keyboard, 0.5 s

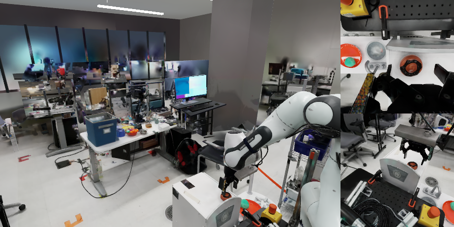R 316 726 878, 1 100 -3, -83 -1 -56, 88. Camera 781, 0 31 95, 100 0 0

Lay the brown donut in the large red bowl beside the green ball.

> a4 f8 s2
